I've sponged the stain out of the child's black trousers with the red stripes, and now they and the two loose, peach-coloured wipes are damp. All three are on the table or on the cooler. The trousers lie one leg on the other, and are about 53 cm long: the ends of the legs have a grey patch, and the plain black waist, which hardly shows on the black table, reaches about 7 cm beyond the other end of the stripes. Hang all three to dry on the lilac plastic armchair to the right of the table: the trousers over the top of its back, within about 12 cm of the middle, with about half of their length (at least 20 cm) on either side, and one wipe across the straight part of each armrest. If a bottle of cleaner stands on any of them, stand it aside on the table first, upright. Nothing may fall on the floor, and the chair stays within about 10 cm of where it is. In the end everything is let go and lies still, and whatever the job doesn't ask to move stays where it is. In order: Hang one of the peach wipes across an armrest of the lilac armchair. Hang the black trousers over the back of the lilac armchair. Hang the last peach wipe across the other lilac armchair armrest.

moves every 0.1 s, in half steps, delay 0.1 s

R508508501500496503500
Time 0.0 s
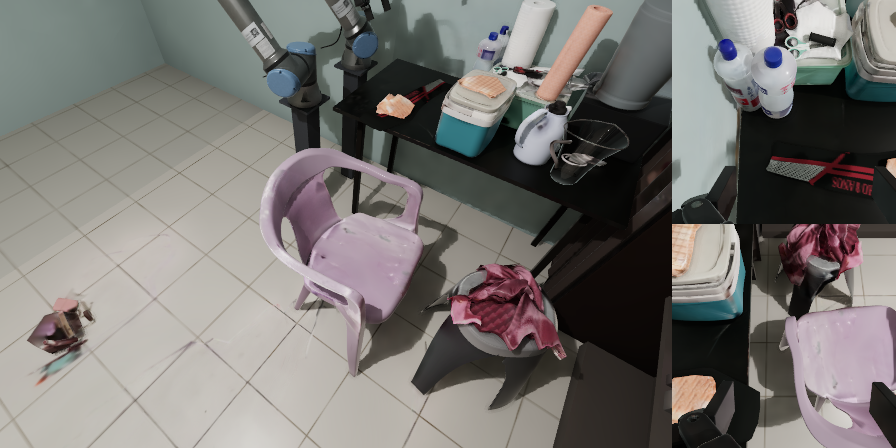C551 R535596521540586469440500420088 L615597627540587470439500420088

R529528504498486507500
R562558509497472515500
R590592519498458523500
R611622528496446529500
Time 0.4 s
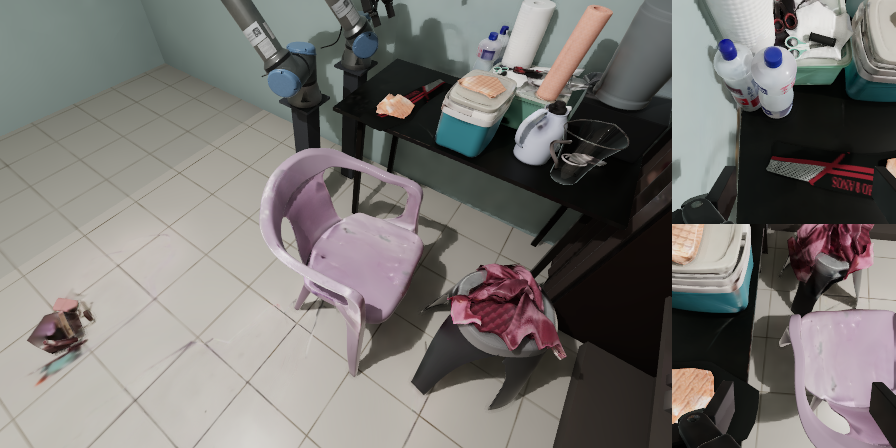C551 R544605522537589474453494412088 L615597627540587470439500420088

R618650540495436532500
R617670555495428535500
R606686566498424535500
R592696578501420536500
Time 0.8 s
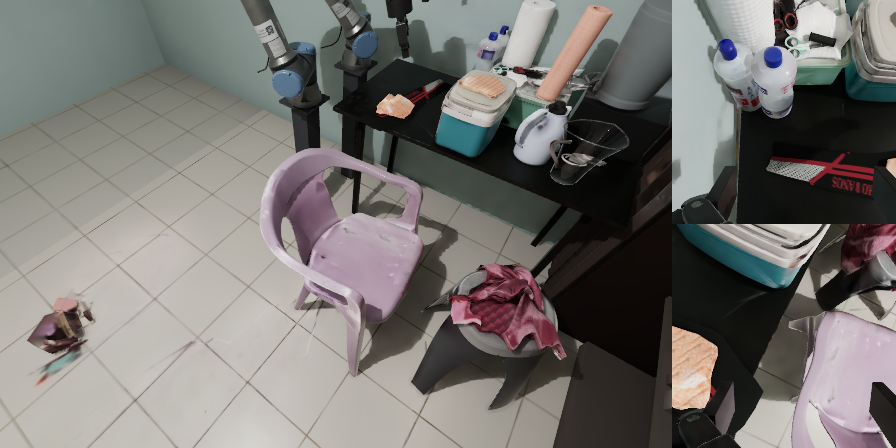C551 R563630529528595484490486401088 L615597627540587470439500420088

R571700581502420534500
R548692585502422532500
R529678583503428529500
R512658575503436523500
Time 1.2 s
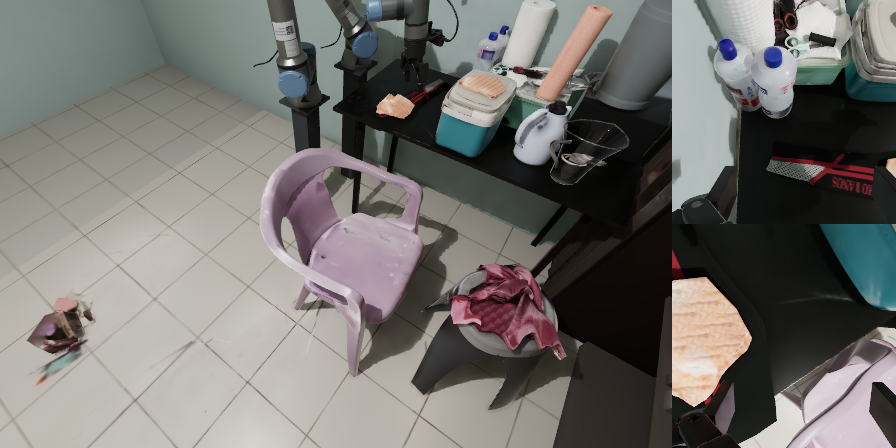C551 R576670546510599496547492412088 L615597627540587470439500420088

R502630563504446520500
R494598546504460515500
R494560531503474510500
R496526514503488503500
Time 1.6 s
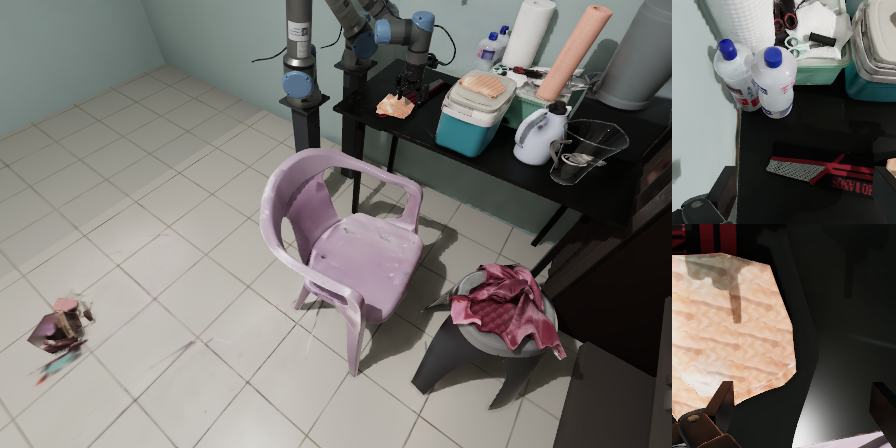C551 R575688555501600499568499427088 L615597627540587470439500420088

R501506504
hold
hold
hold
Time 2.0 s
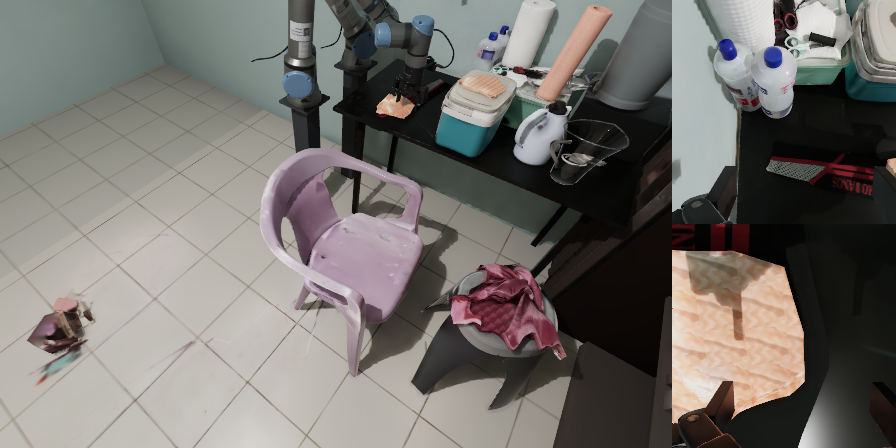C551 R575690556500600500571500430088 L615597627540587470439500420088

hold
R504508502500498500482
R507516505500496500482
R508518506500496500482
R507518505500496500482
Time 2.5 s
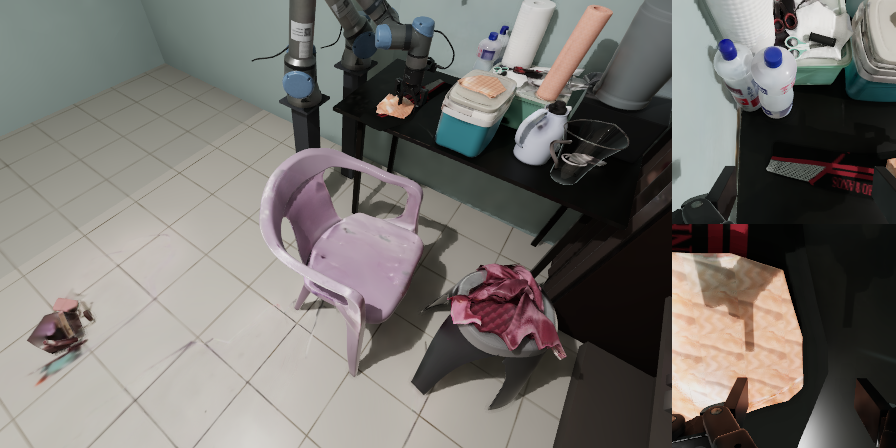C551 R576692556500600500572500431070 L615597627540587470439500420088

R505518503500496500484
R504518505498496501486
R503512503
R501512502
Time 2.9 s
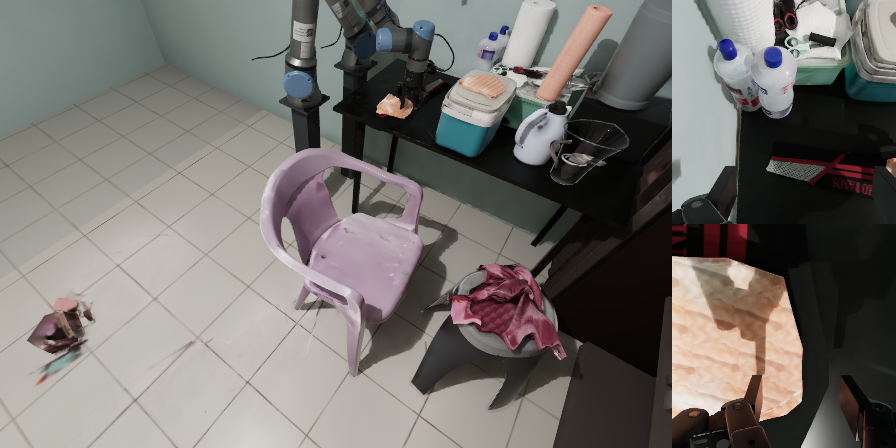C551 R577695557500600500574500432054 L615597627540587470439500420088

R501512502
R501510502
R500508500
R500508500
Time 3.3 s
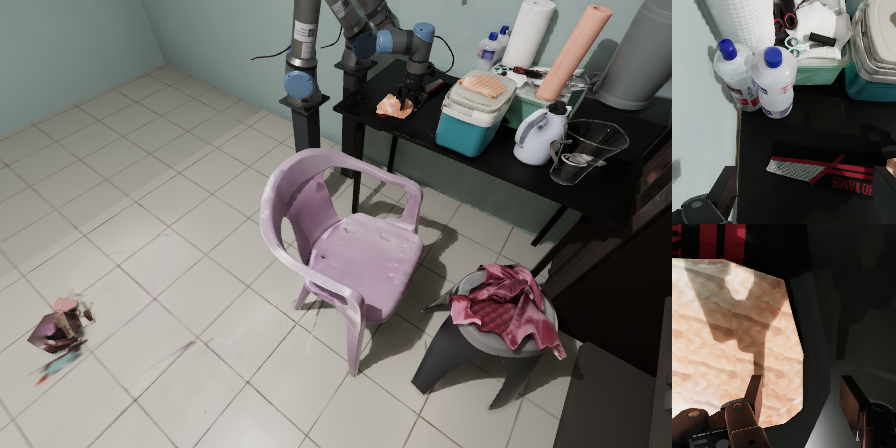C551 R578696557500600500574500432054 L615597627540587470439500420088

R500510500
R498506501500500500460
R497504500500500500460
R497500500500500500460
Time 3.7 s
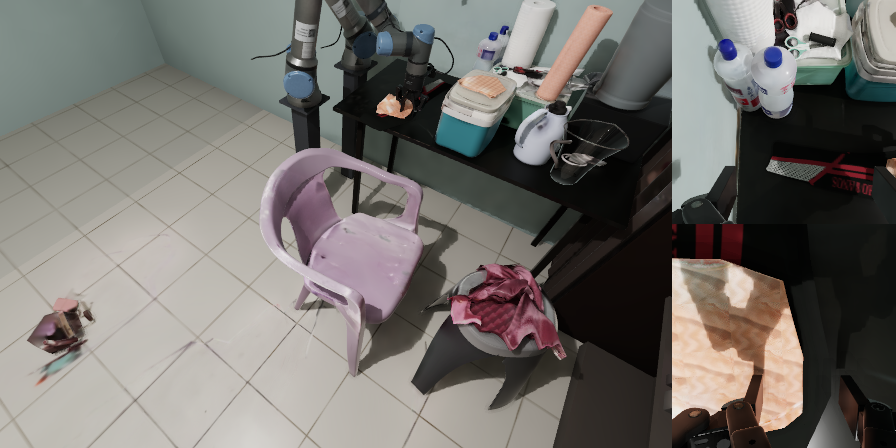C551 R577698557500600500574500432038 L615597627540587470439500420088

R500500500500500500463
R500500500500500500478
R500500500500500500487
R500500500500500500491
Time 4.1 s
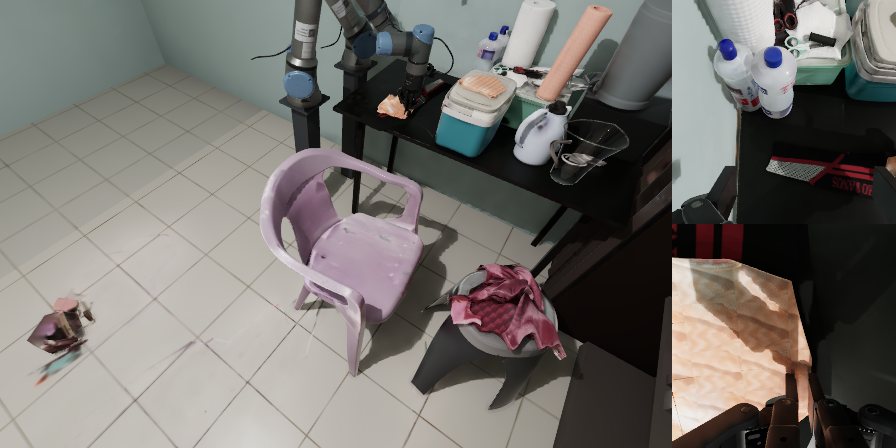C551 R578698557500600500574500432009 L615597627540587470439500420088

R500500500500500500491
R500500500500500500491
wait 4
R498492501
R497484503
R497478503
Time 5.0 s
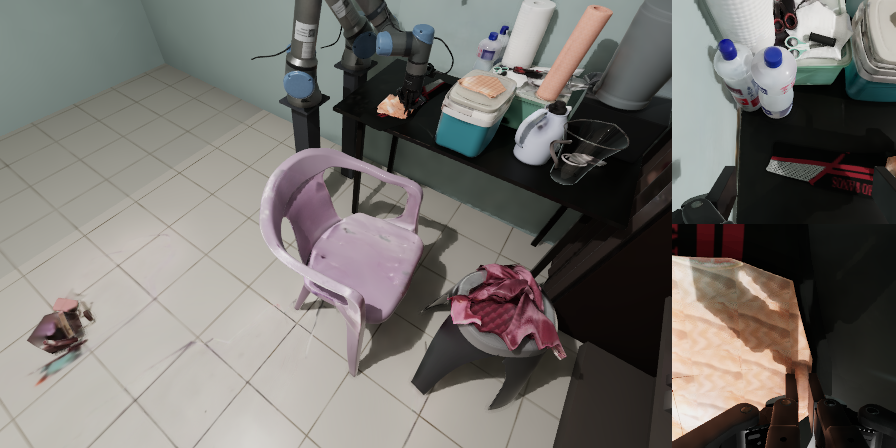C551 R577697557500600500574500432009 L615597627540587470439500420088

R498476504
R500484503
R501490502
hold
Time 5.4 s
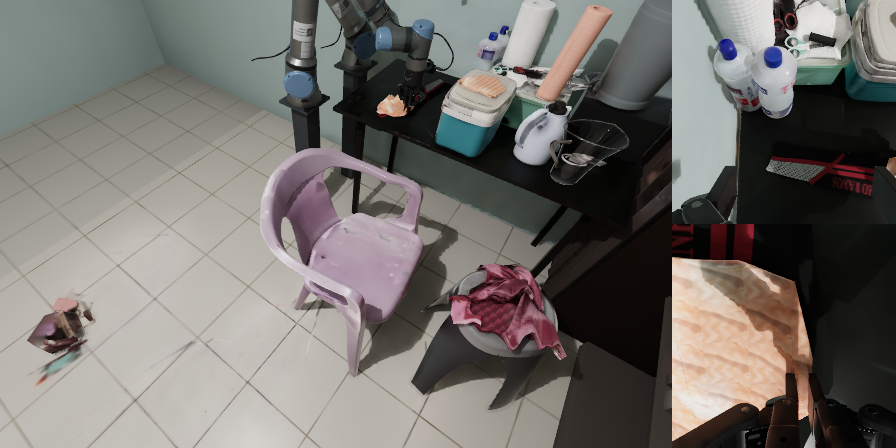C551 R576694558500600500574500432009 L615597627540587470439500420088

hold
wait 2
R502496496500504500491
R500484482500516500491
R497468461500532500491
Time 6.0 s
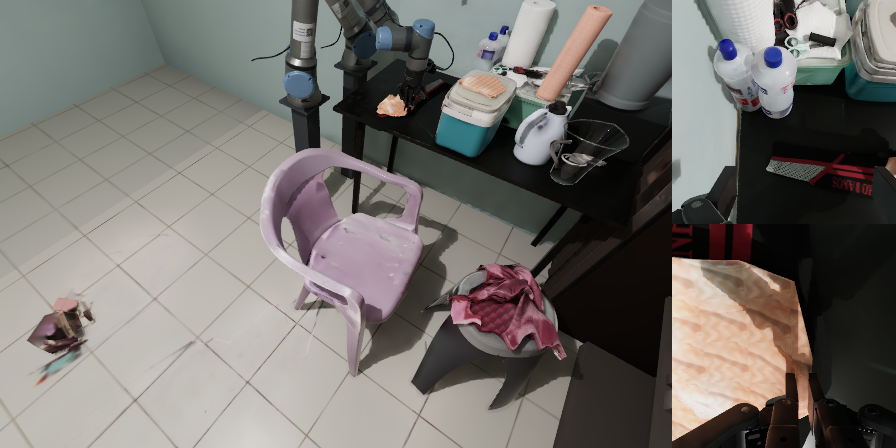C551 R577693557500600500572500430009 L615597627540587470439500420088

R492450439500550500491
R485438425500564500491
R478426412500574500491
R467418406500580500491
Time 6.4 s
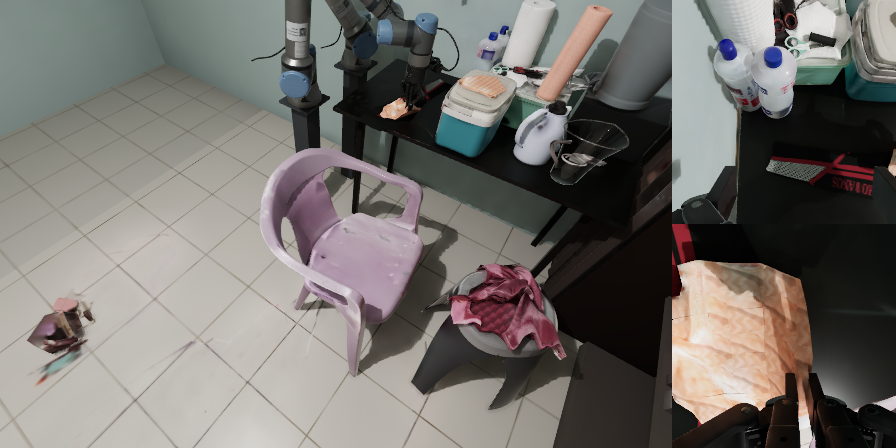C551 R575684546499600500547500412009 L615597627540587470439500420088

R459410402500586500491
R449408402500588500491
R444408409499586498491
R437412417499580498491
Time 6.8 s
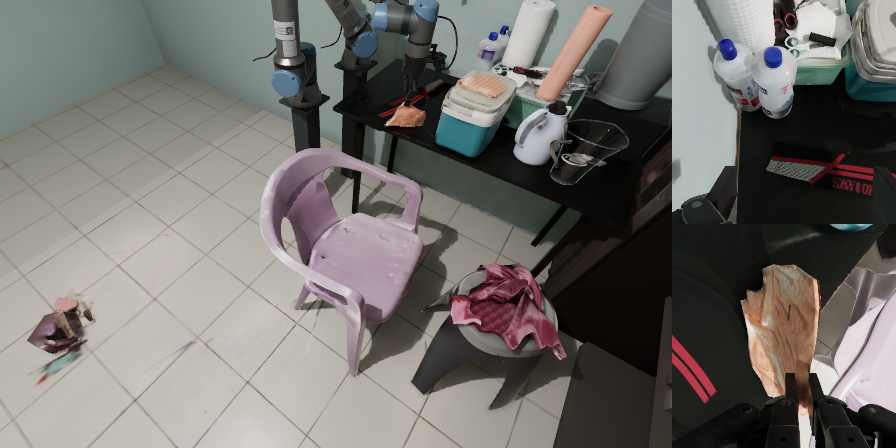C551 R567668529499600500494500400009 L615597627540587470439500420088

R439420428500572500491
R445432442500560500491
R456450459500546500491
R473468476500528500491
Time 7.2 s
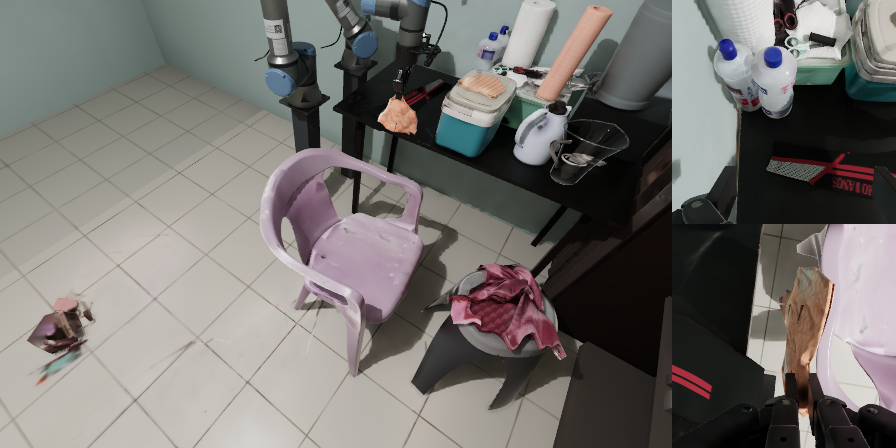C551 R555653515500600500449500414009 L615597627540587470439500420088

R488486489500512500491
R497496497
hold
hold
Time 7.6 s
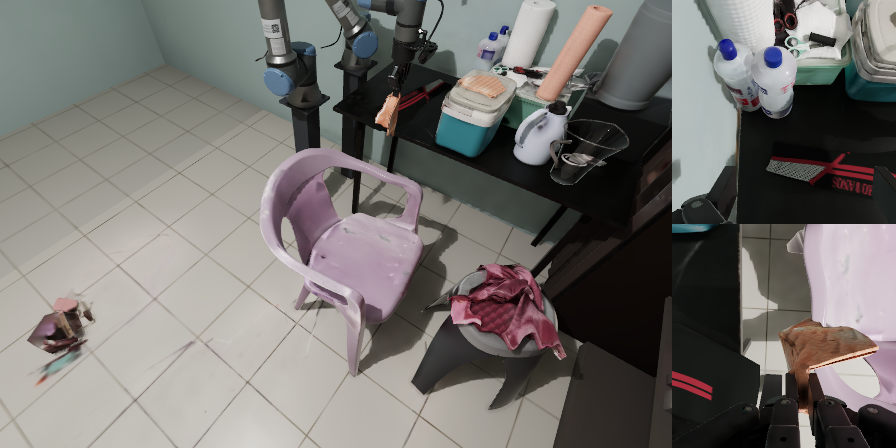C551 R554651514500600500445500416009 L615597627540587470439500420088

hold
hold
R503514497
R515550490
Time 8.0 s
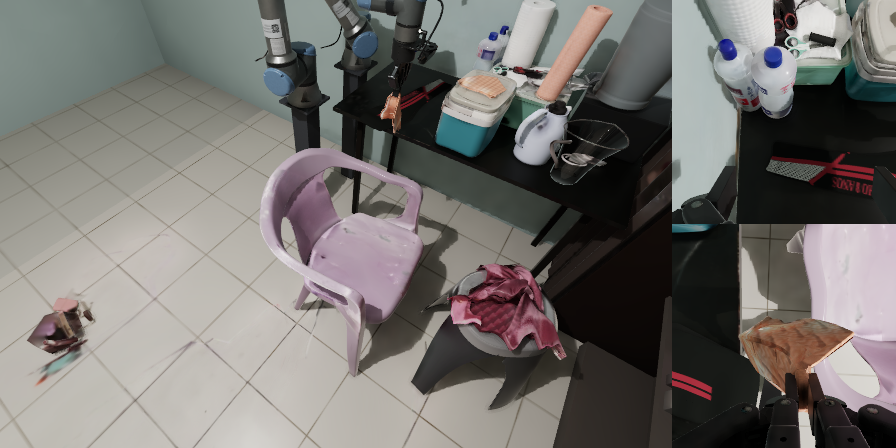C551 R554651514500600500445500416009 L615597627540587470439500420088

R527602483
R532648479
R523676481
R511688486
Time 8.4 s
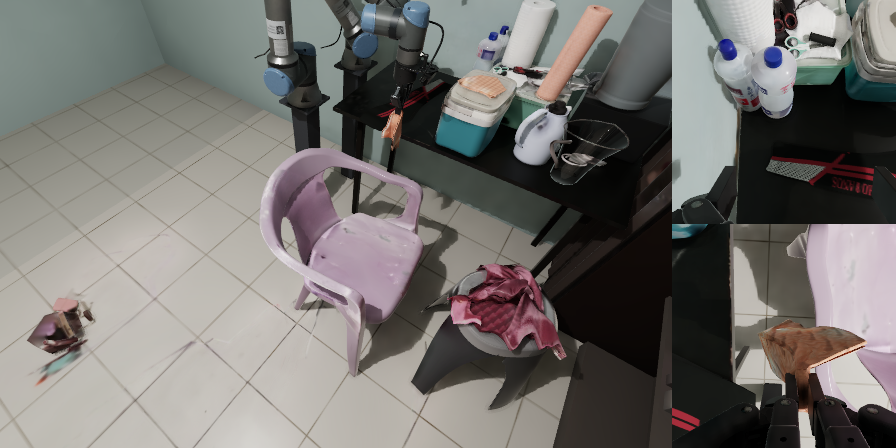C551 R559675510500600500445500417009 L615597627540587470439500420088

R496682493
R484660500
R478626505
R483580504
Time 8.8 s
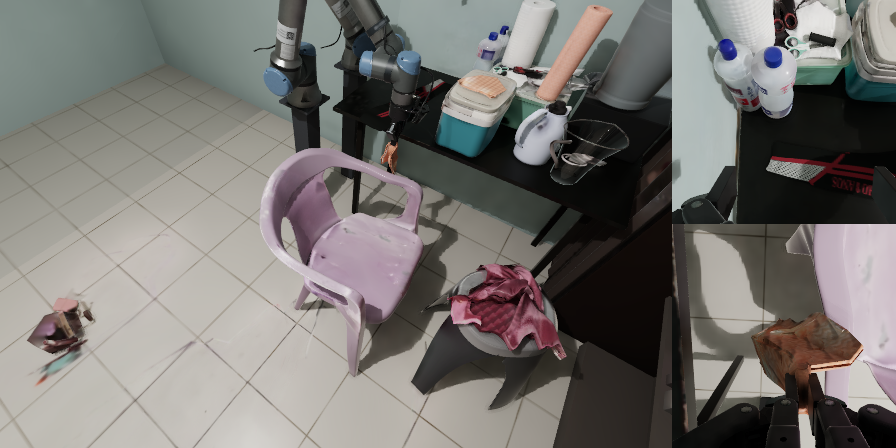C551 R557704510500600500445500417009 L615597627540587470439500420088

R491536502
R497510500
hold
hold
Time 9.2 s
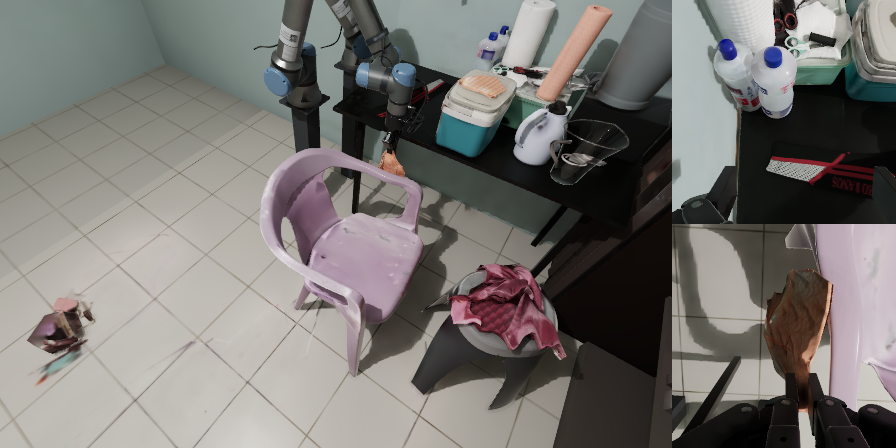C551 R556709510500600500445500417009 L615597627540587470439500420088

hold
hold
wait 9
R495500491
R489500480
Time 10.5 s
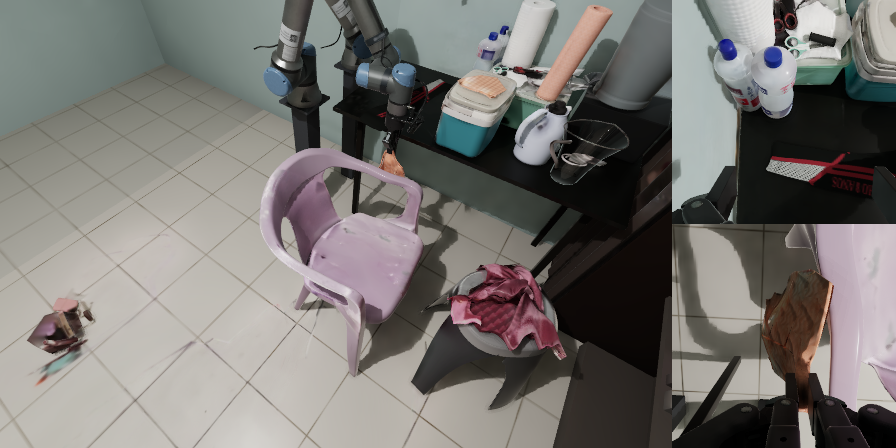C551 R556709510500600500445500416009 L615597627540587470439500420088

R484498471
R484498471
R486500473
R486502473
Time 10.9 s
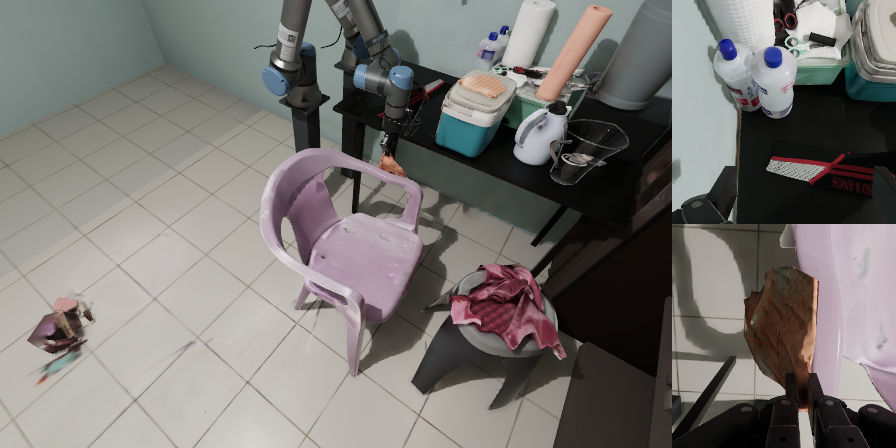C551 R553709505500600500445500416009 L615597627540587470439500420088

R486502473
R484502471502500499491
R486504473506500495491
R487506475512500493491
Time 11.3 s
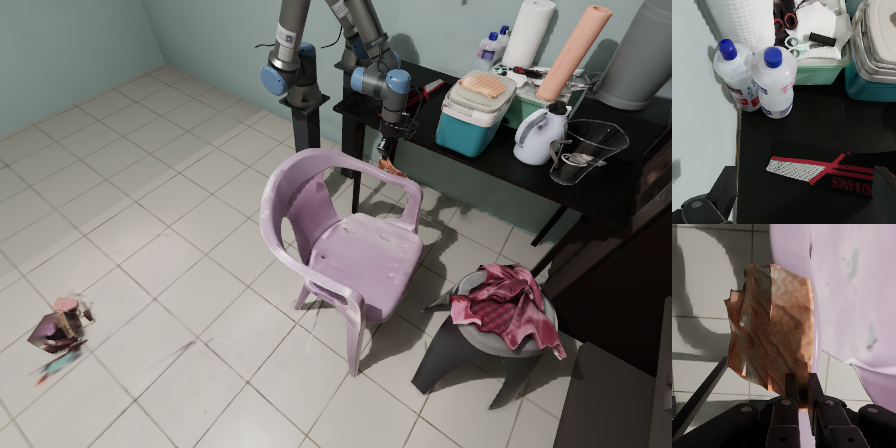C551 R550710500500600501445500416009 L615597627540587470439500420088

R487506475514500491491
R487508475514500491491
R487510475514500491491
R488512476514500491491
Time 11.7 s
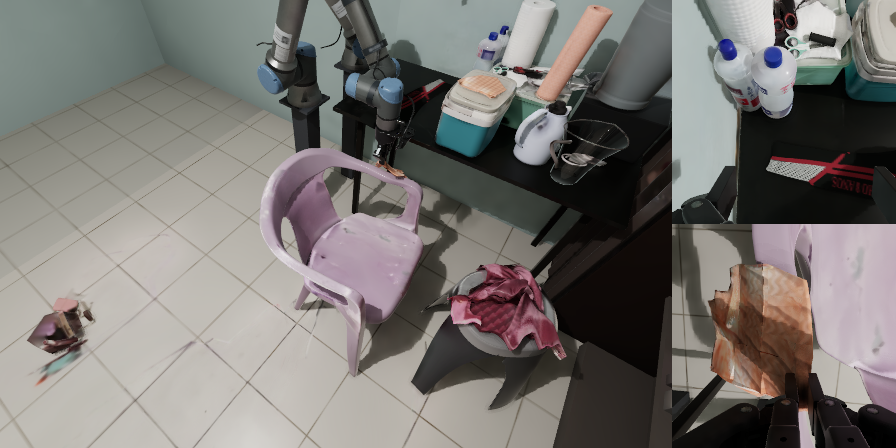C551 R547711495506599510445511417009 L615597627540587470439500420088

R488514476515500493491
R489514478515500493491
R491518479516500492491
R490520482518500488491
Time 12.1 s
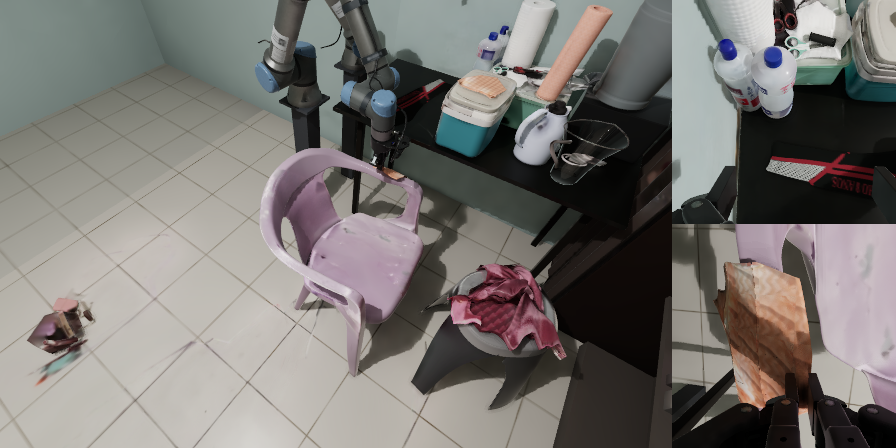C551 R545714492510598518446521418009 L615597627540587470439500420088

R492524484520500486491
R493524485521500488491
R494524487521500488491
R493526488521500488491
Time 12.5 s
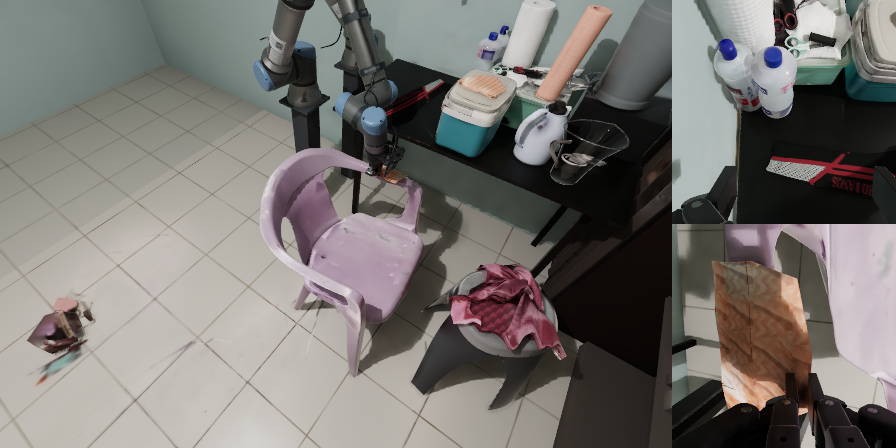C551 R544718489517594530448535422009 L615597627540587470439500420088

R494526489521500488491
R496528493521500488491
R499526496523500487491
R500528497523500487491
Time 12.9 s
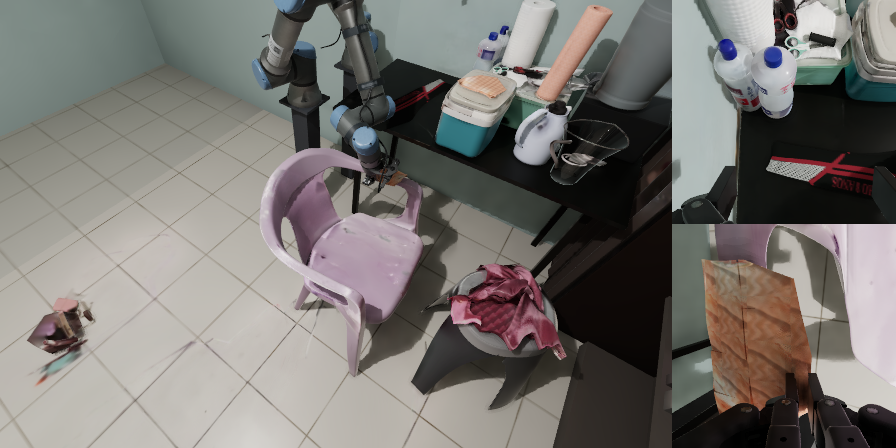C551 R543724487526586544452551428009 L615597627540587470439500420088

R502526499524500485491
R504526502524500485491
R504524505520500489491
R505522506514500491491
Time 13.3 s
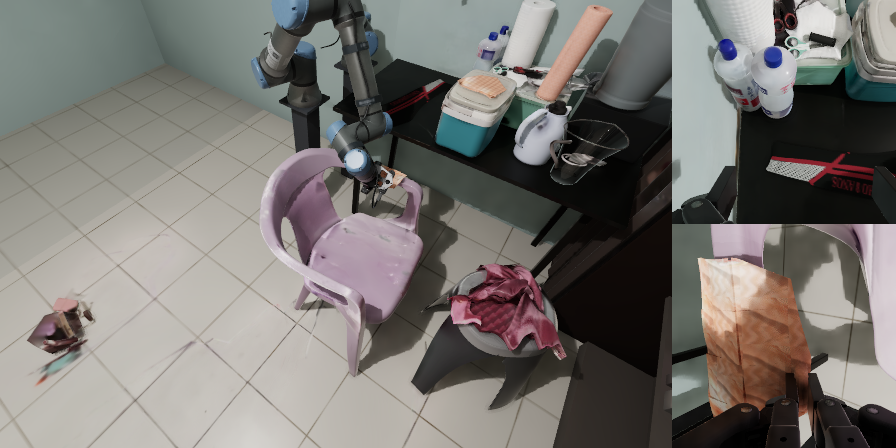C551 R543729487533576556457565437009 L615597627540587470439500420088

R505520509512500493491
R506518508512500493491
R505512506507500496491
R504506502503500497519
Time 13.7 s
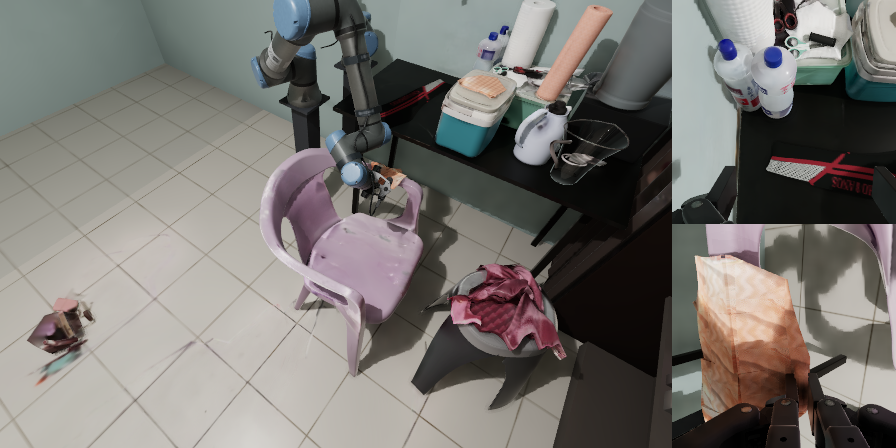C551 R544732489535571561460570442009 L615597627540587470439500420088

R503500500500500500519
R503500500500500500519
R502498499500502500510
hold
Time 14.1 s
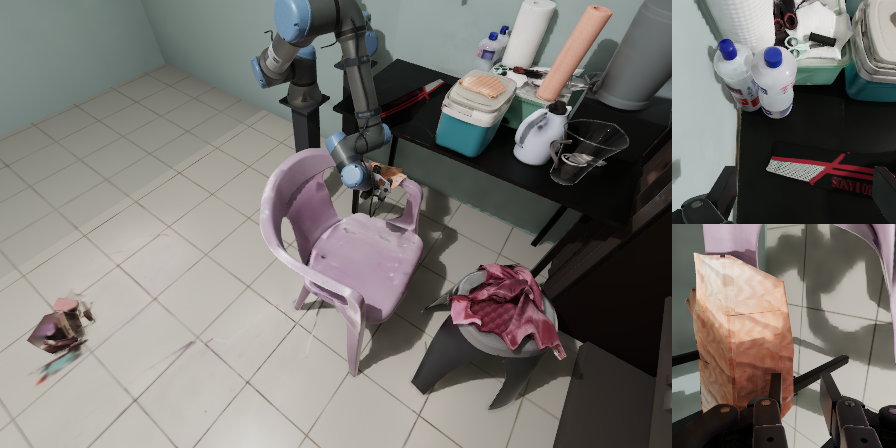C551 R544733489536571561460570442028 L615597627540587470439500420088

hold
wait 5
R496492495
R491484489
R490476485500500500505
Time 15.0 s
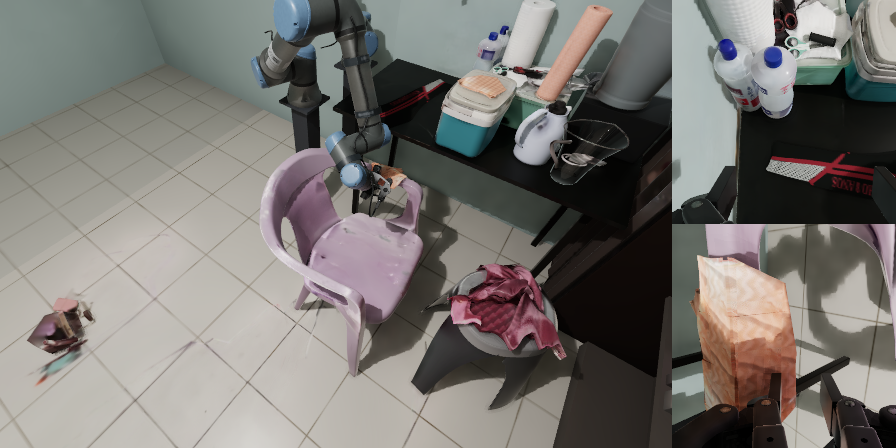C551 R543731488536571561459571442028 L615597627540587470439500420088

R490476482500498500505
R492476484500498500507
R490476482
R496484488
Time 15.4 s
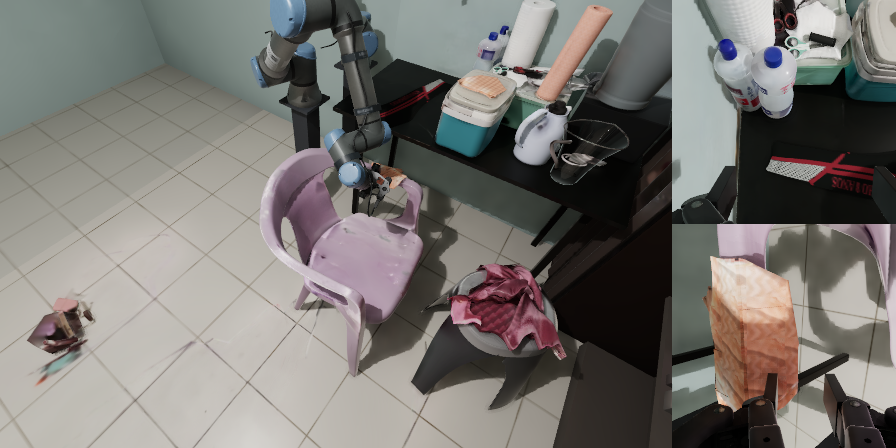C551 R542727486536571561460571442035 L615597627540587470439500420088

R499492493
hold
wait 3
R502488512498500507500
R502454540492496522500
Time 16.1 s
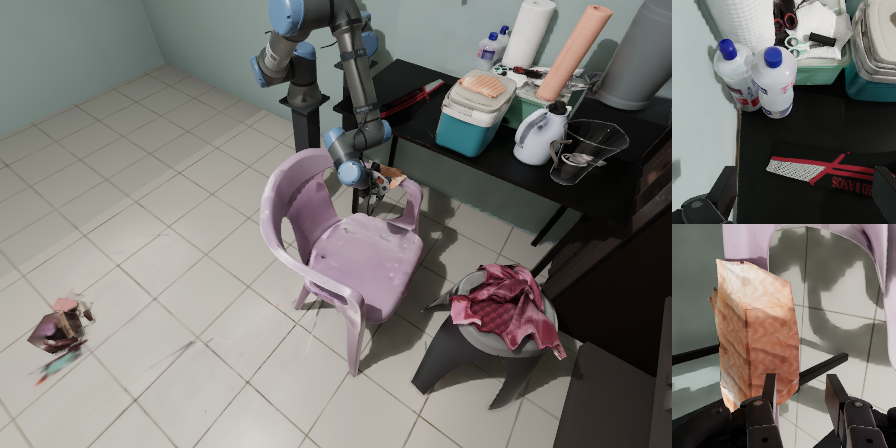C551 R542725485535571561459570442035 L615597627540587470439500420088

R495414576482494541500
R483386599472494551500
R471386601465500552500
R465406583464502542500
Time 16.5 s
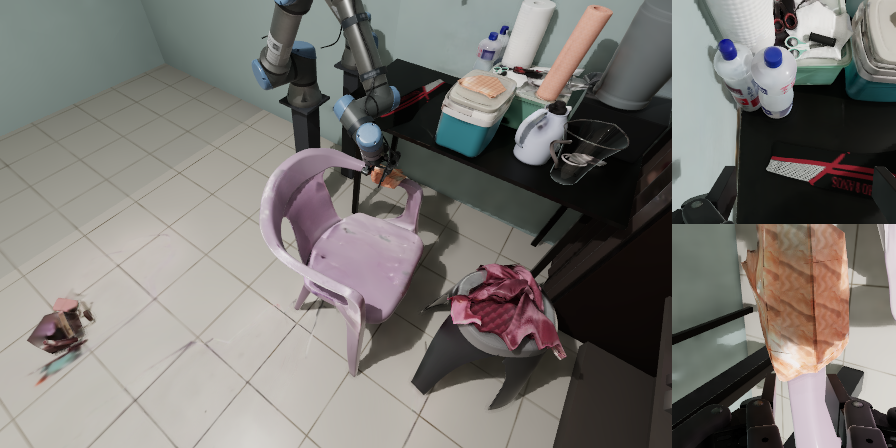C551 R539707501511586550444547431035 L615597627540587470439500420088

R472440554473504527500
R486474524486502511500
R497494505
hold
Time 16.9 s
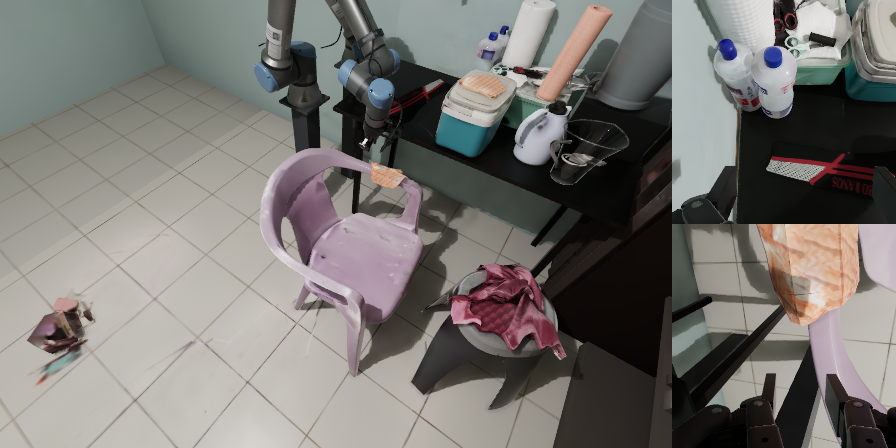C551 R536700507501592539439531427035 L615597627540587470439500420088

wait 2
R501498507
R505492525495502504500
R510482551489502509500
R514472574482504512500
R514468590476506512500
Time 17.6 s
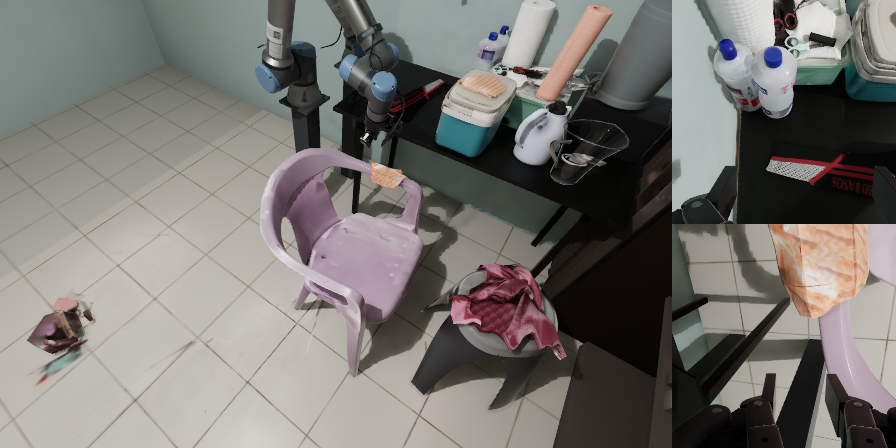C551 R537698513498594535437526427035 L615597627540587470439500420088

R508468599472510510500
R504470600469510507500
R496474596470512501500
R491482584472512497500
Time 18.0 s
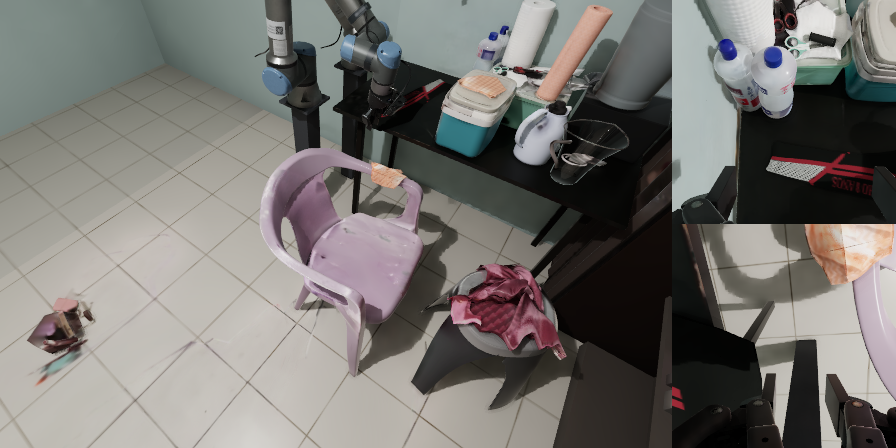C551 R538691533494599516431507428035 L615597627540587470439500420088

R487488573475512495500
R488494559478510492500
R490496544484510493500
R495500525491506495500
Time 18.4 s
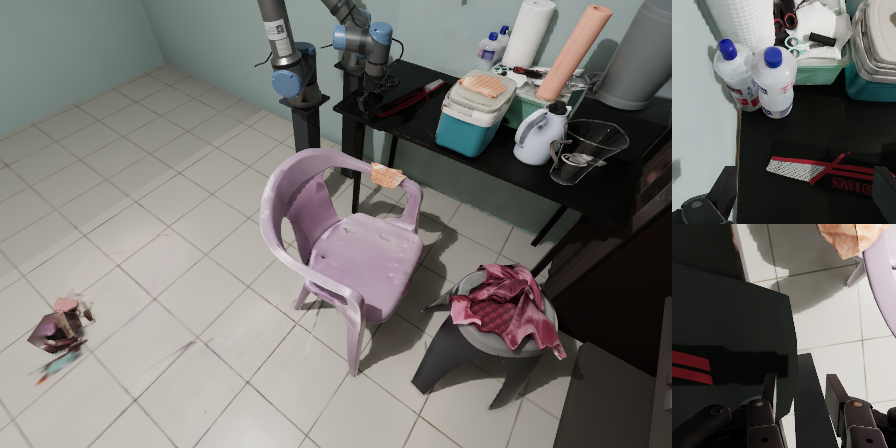C551 R536690544499600502427500432035 L615597627540587470439500420088

R498500510
hold
hold
hold
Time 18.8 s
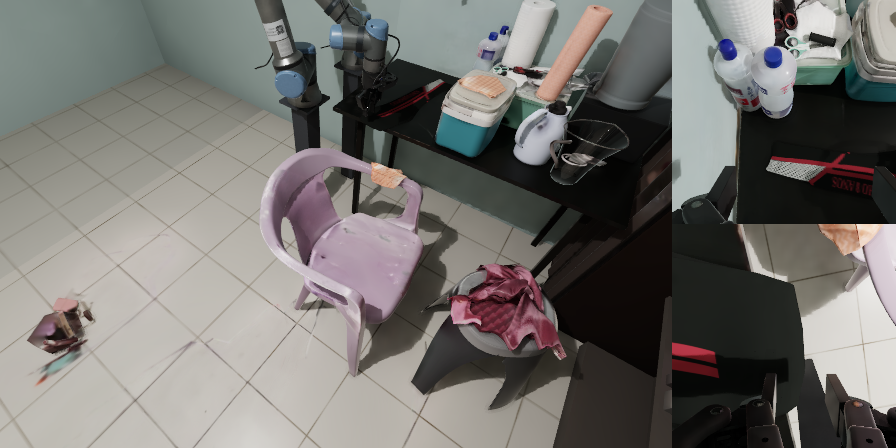C551 R536689546500600500426500433035 L615597627540587470439500420088

hold
R500512500500500500507
R500522500500500500507
R500520500500500500507
R499518498500500500507
R500520497500500500507
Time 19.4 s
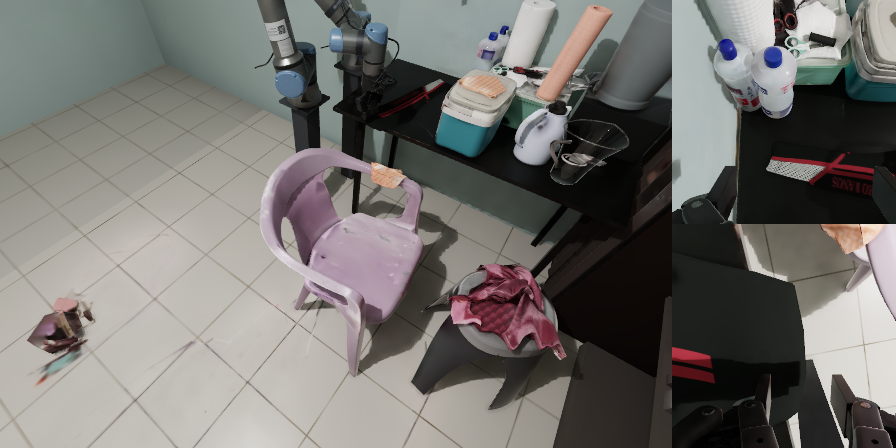C551 R536693546500600500426500433043 L615597627540587470439500420088

R499522498500500500506
R499520498500500500505
R499518498500500500505
R499518498500500500505
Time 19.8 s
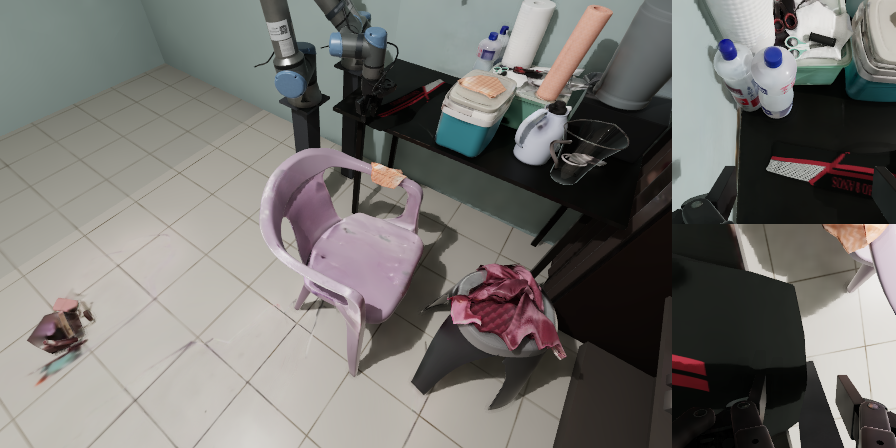C551 R536696545500600500426500433054 L615597627540587470439500420088

R499516498
R500514500
R500508500
R500508500
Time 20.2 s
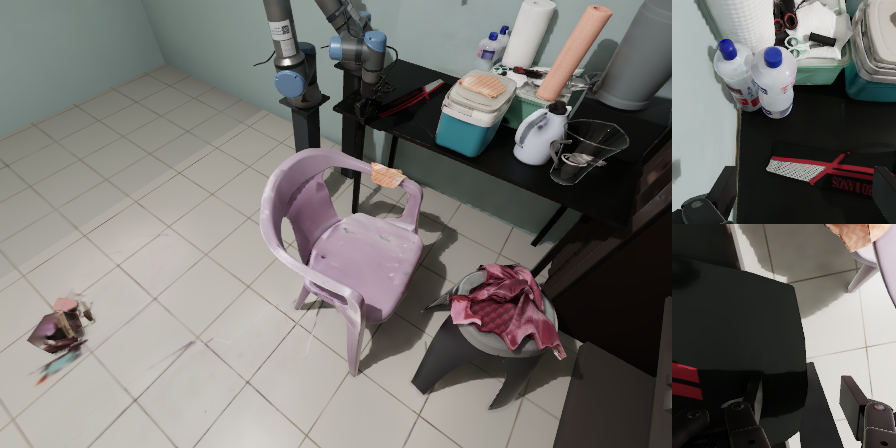C551 R536699545500600500426500433054 L615597627540587470439500420088

R500508500
R500510500
R500504500500500500460
R499502498500500500460
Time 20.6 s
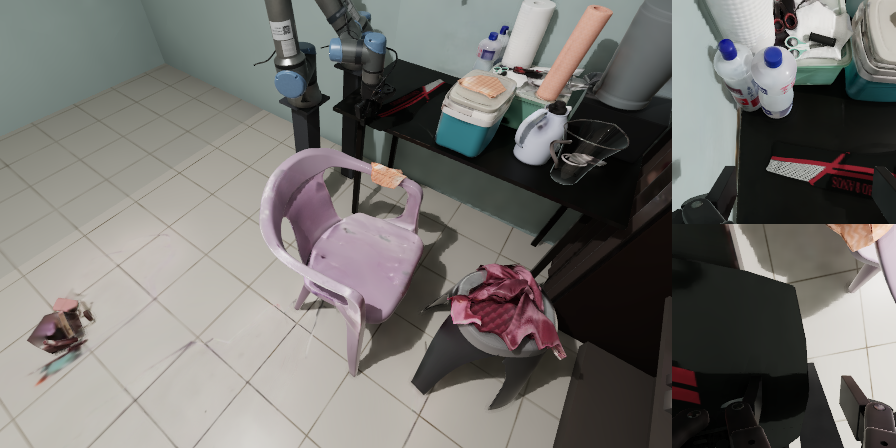C551 R536700545500600500426500433054 L615597627540587470439500420088

R500500500500500500460
R500500500500500500463
R500500500500500500478
R499500498500500500487
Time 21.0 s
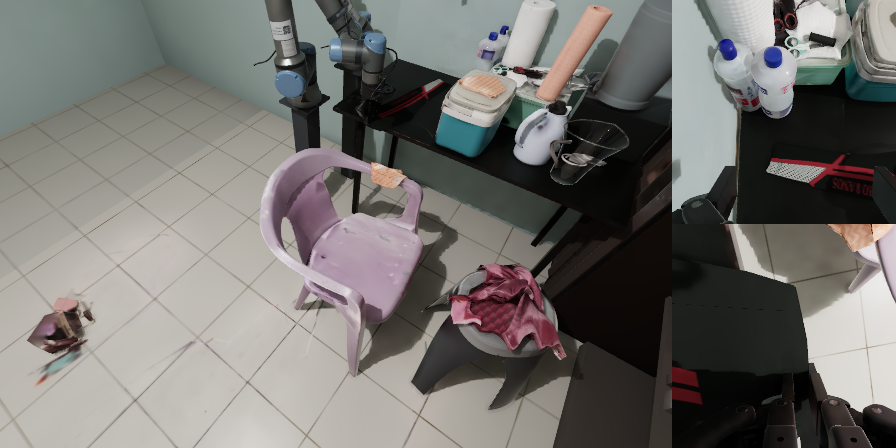C551 R536700545500600500426500433012 L615597627540587470439500420088

R500500500500500500490
R500500500500500500490
R498500501500500500490
hold
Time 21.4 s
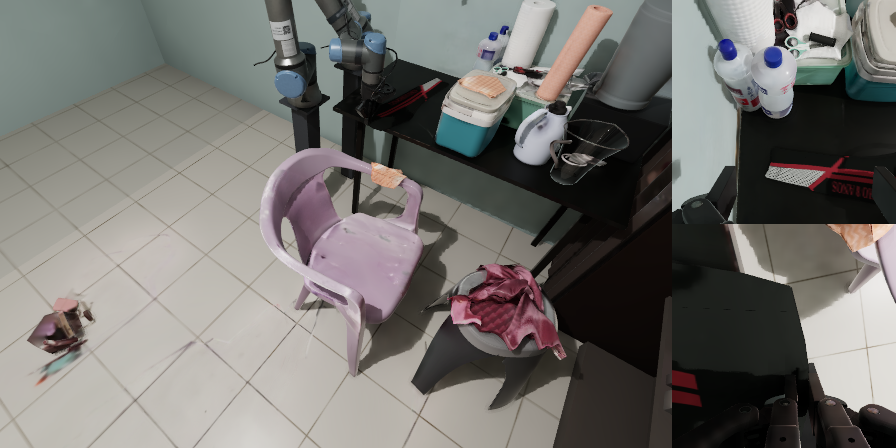C551 R535700545500600500426500433010 L615597627540587470439500420088

hold
hold
hold
R503492500
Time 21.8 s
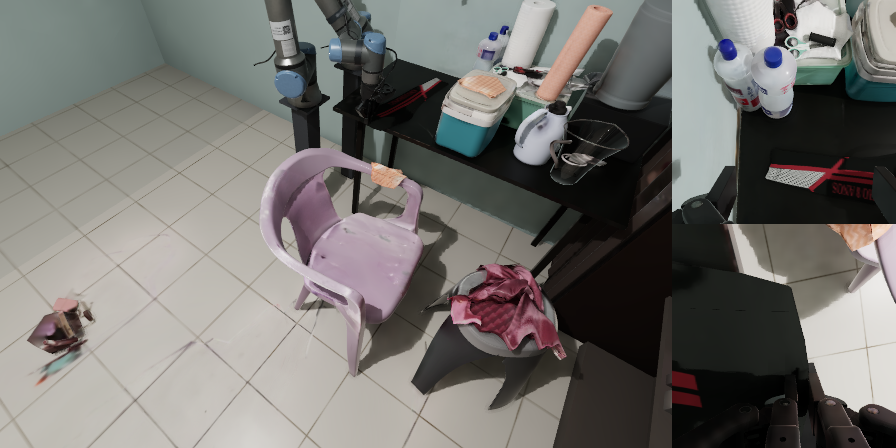C551 R535700545500600500426500433010 L615597627540587470439500420088

R504484502
R504478502
R504476502
R504484502
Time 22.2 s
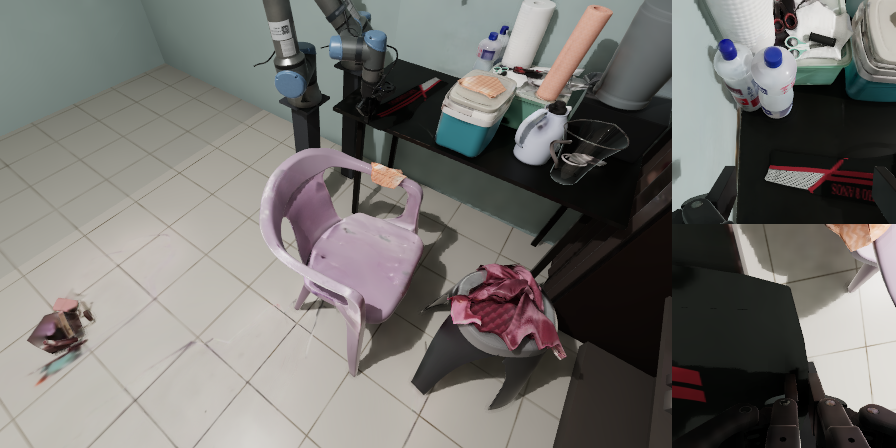C551 R535697546500600500426500433010 L615597627540587470439500420088

R504492502
hold
hold
hold
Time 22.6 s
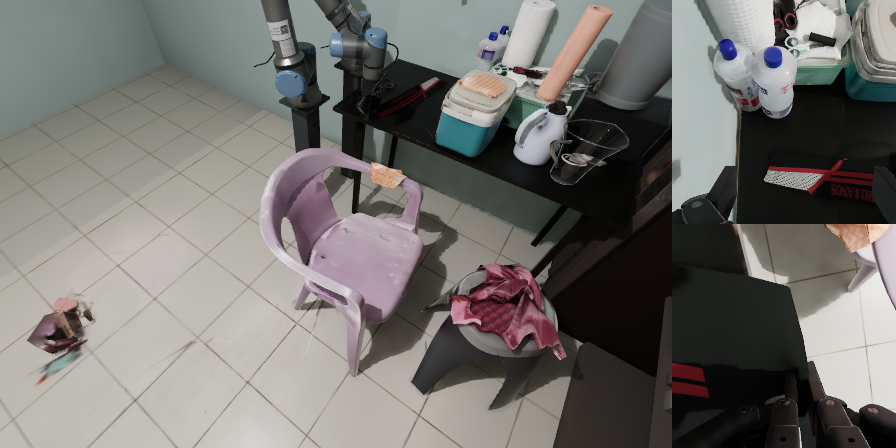C551 R536696546500600500426500433010 L615597627540587470439500420088

R506496498
R516484495500496500490
R534464491500492500490
R550442485500488500490
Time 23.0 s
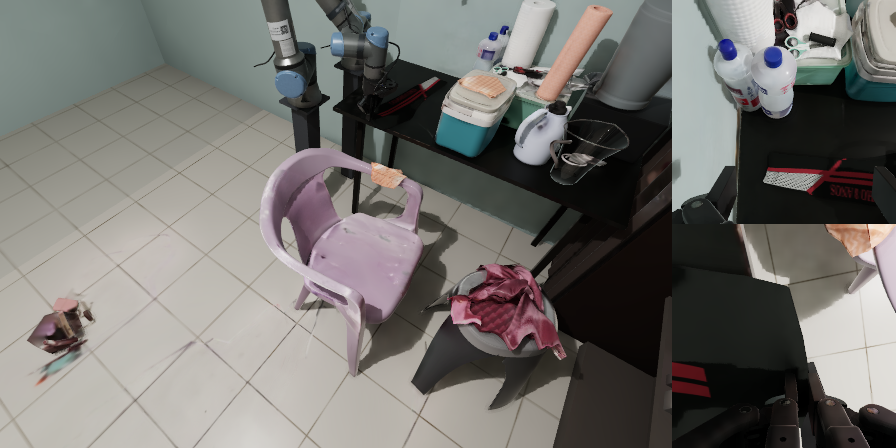C551 R538694545500600500427500431010 L615597627540587470439500420088

R564420481500486500490
R572398477500484500491
R573378476500482500491
R571358473500478500491
